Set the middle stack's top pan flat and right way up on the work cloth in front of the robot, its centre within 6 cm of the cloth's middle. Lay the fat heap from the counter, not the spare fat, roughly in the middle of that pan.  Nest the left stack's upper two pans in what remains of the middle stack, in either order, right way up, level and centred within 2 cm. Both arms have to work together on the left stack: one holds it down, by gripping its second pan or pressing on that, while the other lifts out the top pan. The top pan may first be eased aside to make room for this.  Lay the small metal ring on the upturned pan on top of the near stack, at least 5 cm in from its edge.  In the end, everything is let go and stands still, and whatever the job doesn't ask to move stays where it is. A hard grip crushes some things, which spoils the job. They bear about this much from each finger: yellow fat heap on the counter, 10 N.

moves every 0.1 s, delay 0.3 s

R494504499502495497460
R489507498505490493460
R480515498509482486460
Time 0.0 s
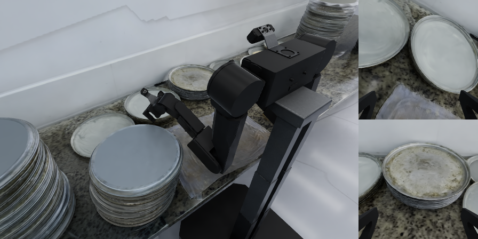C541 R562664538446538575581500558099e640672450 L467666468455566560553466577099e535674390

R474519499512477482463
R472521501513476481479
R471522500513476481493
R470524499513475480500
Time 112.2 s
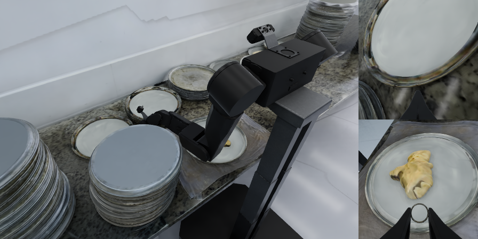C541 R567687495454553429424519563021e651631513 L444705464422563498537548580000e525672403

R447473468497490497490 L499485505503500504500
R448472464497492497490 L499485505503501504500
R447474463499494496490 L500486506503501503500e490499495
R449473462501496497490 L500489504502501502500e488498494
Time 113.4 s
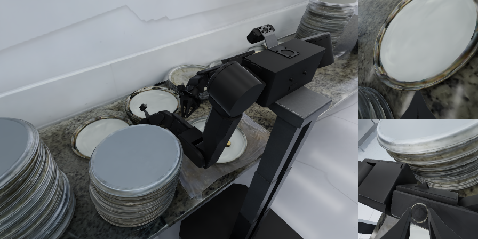C541 R505661444466549420424535554021e586621517 L443700464417556502536551578000e521672396

R460474438508506516490
R467483446506505514490
R475489452505502512490
R484507474503502506490
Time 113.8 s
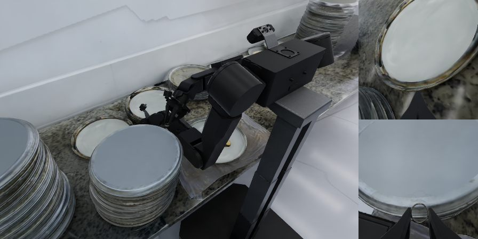C541 R485654424447555435429514569021e570622506 L443700464417555502536551578000e519672396

R490519489 Le493499496
R493519503 Le493499496
R494509507 L498499499
R497500505
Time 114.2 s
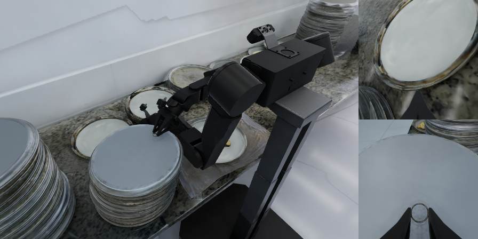C541 R477650406438549439430501572021e559625494 L444700464417556502536550579000e519672395

R497499504
R497498503
R497498503
R497499503
R497499503
R498500503
R499499502
R499499502
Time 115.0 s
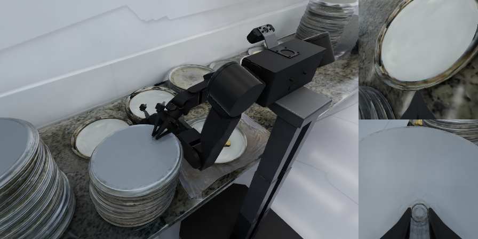C541 R476654407437550440432501573021e559627493 L443700464417556502536551578000e517671395

R499499501
hold
hold
hold
hold
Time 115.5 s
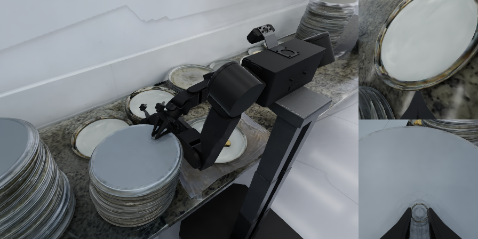C541 R475654408437550440432501573021e559626493 L443700464417556502536551578000e517671395

R500503500
R500506500
R500508500
R501509500
R501510499
R502510498
